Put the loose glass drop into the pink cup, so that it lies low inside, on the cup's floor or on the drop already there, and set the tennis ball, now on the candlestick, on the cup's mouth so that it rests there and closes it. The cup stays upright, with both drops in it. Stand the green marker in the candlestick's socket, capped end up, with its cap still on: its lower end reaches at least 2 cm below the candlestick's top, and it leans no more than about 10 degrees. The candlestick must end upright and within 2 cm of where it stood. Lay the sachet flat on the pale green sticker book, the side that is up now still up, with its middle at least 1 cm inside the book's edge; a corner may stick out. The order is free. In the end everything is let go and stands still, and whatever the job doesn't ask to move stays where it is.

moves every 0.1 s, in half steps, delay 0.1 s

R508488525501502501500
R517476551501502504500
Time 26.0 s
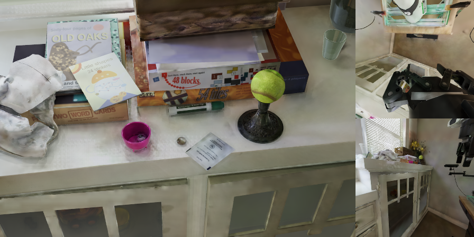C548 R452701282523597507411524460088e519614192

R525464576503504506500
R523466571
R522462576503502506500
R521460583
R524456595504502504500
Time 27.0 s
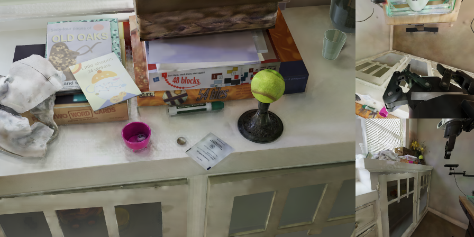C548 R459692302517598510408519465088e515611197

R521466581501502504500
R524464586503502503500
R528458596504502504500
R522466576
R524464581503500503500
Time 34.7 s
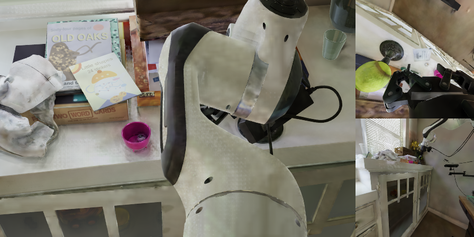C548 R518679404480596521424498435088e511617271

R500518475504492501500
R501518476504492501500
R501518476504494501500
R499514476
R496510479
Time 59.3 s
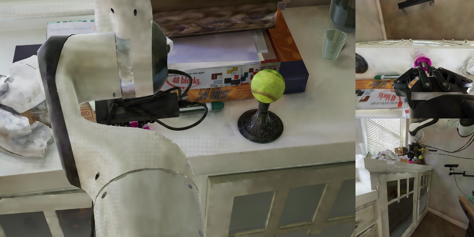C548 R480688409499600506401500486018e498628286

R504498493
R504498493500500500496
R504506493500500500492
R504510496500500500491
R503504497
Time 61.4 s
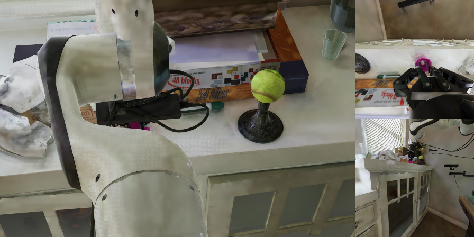C548 R480685408499600508401500487022e499626284

R571400503508508500500
R599404503510510499500
R606422502508508500515
R600438502508506500515
R586452502506504500514
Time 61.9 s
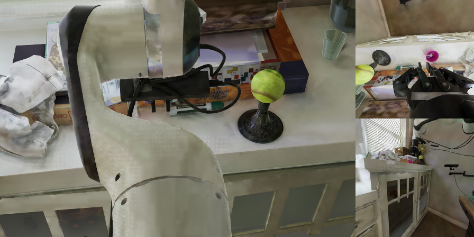C548 R495669409500599516400501494030e502623281

R579458503507502501521
R576460506508502503520
R574460509508502503518
R576460509510502504524
R576460511511502506519
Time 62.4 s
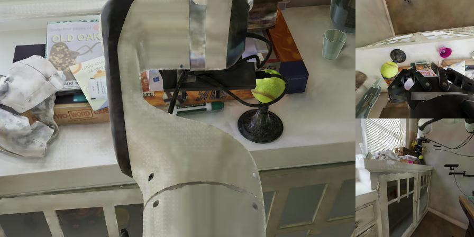C548 R513661410503598521400504499057e507621278

R575460513510502507518
R575464516511502509517
R574466517511502509512
R566470518511500509511
R545476517508498508500
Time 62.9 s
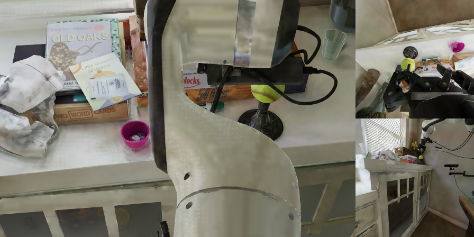C548 R530655411505596527400504504088e511621277

R535486521507498507500
R527494524507498507500
R523500528507498507500
R520504528507496507500
R518506527506496506500
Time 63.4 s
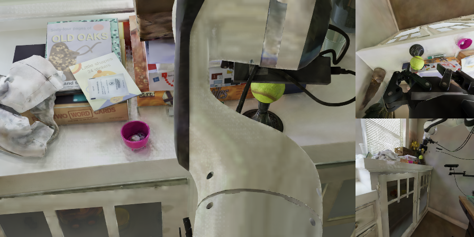C548 R539653411505595530400503506087e514621277

R514506525506496506500
R510504524504496507500
R508504523504496507500
R511502523504496507500
R508500523506496506500
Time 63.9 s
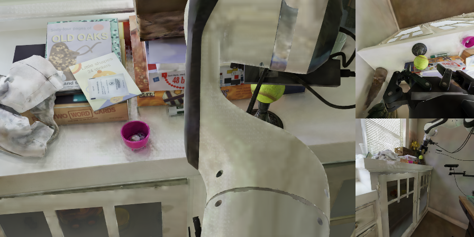C548 R543654413505595531400503507087e515621278

R503500523504496507500
R497500520504494507500
R493500518503494506500
R493498518503494506500
R493498518503494506500
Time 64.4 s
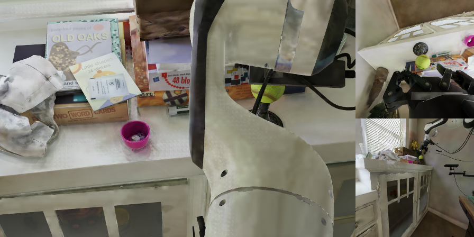C548 R545655413505594533400502508087e515622278

R496498516503496506500
R499500513
R500500508
hold
hold
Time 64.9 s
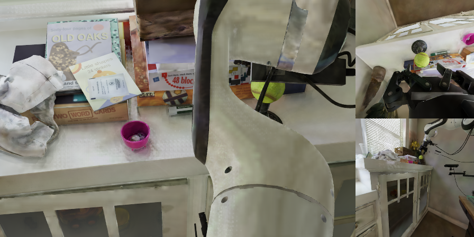C548 R544655416502594534400500506087e516623280

R499498493
R497498492
R497500492
R499500493
R500500494
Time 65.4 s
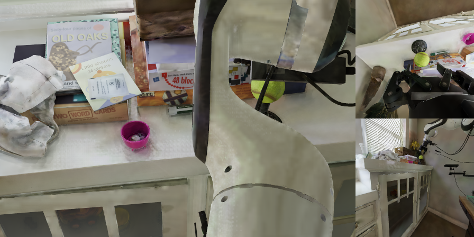C548 R544655416501594534400500505088e516624281

R500500494
R499500496
R499500496
R499500496
R499500496
R499500496
R499500496
R499500496
R499502496
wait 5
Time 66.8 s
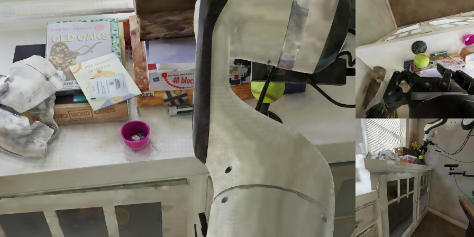C548 R544655415501594533400499506088e516623280

hold
R500498503
R500498503
R500522511
R499542518
R499554524
R497556525
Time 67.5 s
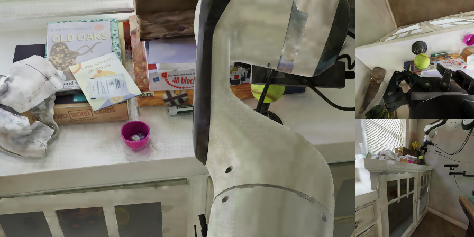C548 R544657416501594533400499506088e516623280

R496548524
R496530521
R496524521
R497520520
R497522523
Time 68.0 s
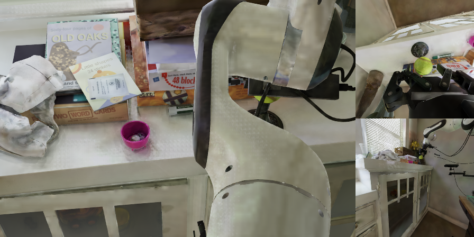C548 R544664417501594533400499506088e516623280

R497524523
R497524523
R496524524
R497520523
R497514520
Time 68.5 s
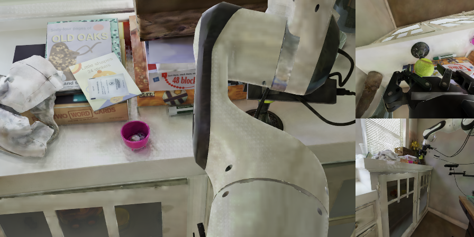C548 R544668418501594533400499506088e516624280

R497510520
R497506517
R497504517
R497504517
R497504517
R497504517
R499504513
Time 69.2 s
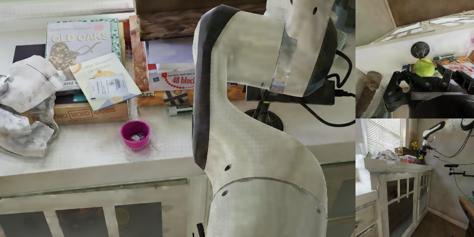C548 R544669419501594533400499506088e516624281

R500500511
R501496507
R503494506
R501496501
hold
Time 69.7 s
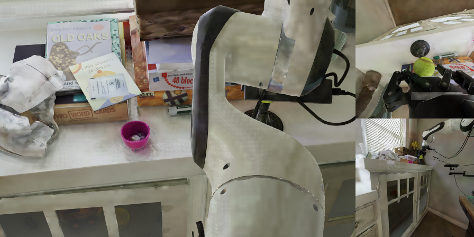C548 R544669421501594534400499506088e516625282

hold
R501502496
R501502496
R501500496
R501500496
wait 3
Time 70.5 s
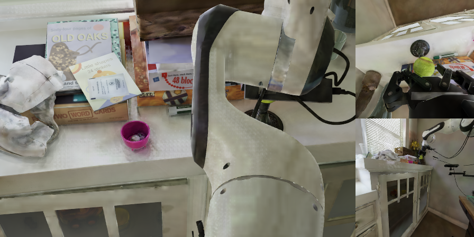C548 R544669421501594534400499506088e516625282

hold
R501500499500500500460
R501500499500500500460
R501500499500500500460
R500500500500500500460
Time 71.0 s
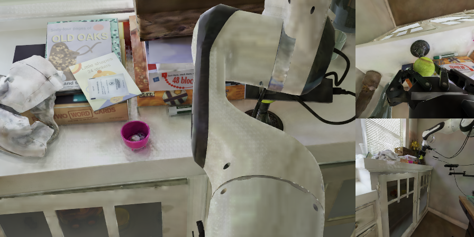C548 R544669421501594534400499506067e516625282

R500500500500500500460
R500500500500500500460
R500500500500500500460
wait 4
R500482500
R500464500
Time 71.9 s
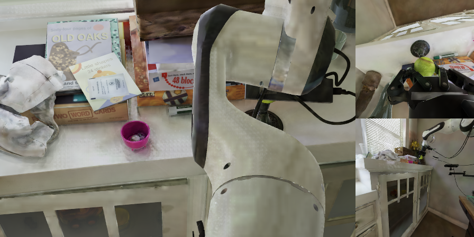C548 R544669420501594534400499506064e516625282

R486448500
R473440499
R446460497
R421480494501504499490
R410498491501506499490
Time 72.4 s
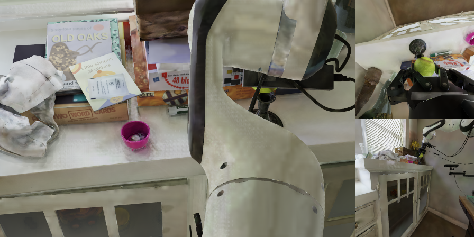C548 R540661420500594534400499504064e515625282

R402508481500506497490
R408512473501508496490
R414514467503508494490
R415518463504508493490
R414522462503508492490
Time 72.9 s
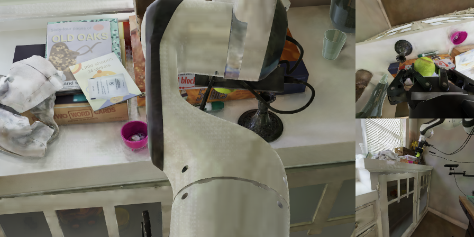C548 R522663420499594534400497506064e510622280

R415524460501508493490
R414524462503506494490
R414526464504506493490
R418526466504506493490
R417528465504506493490
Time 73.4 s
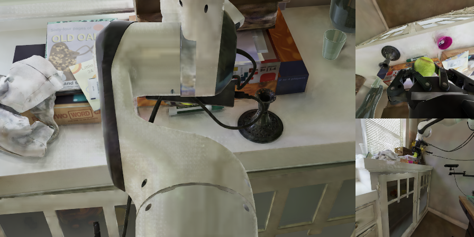C548 R504667417501594534400497509064e505618275

R418528466506506494490
R424526469506506494490
R446518472506506494490
R456516473506504494490
R466514474507504493490
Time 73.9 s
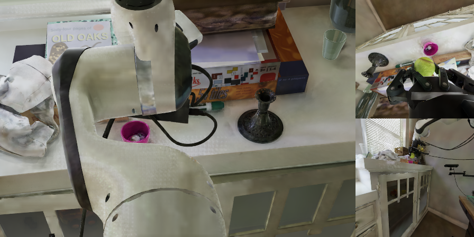C548 R489673414501594534401497512064e501617272

R469514477507504493490
R470514476504504493490
R475512477506504494490
R477508480506502494490
R482506482506502494490
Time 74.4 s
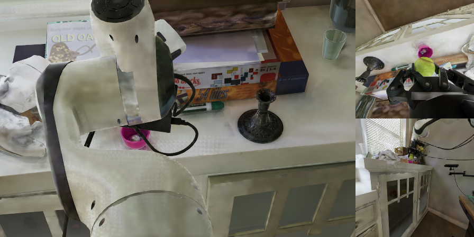C548 R484676413502594534401497513064e500616271

R483506480506502494490
R483506480506502494490
R484504482507502493490
R487502482507502493490
R492498483506502494490
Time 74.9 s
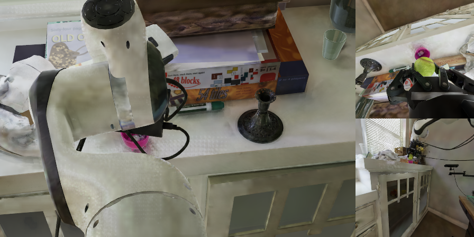C548 R481678412503594534401498514064e499616271

R496496482506502494490
R499494484506500494490
R500496483506500494490
R500496483506500494490
R499500482
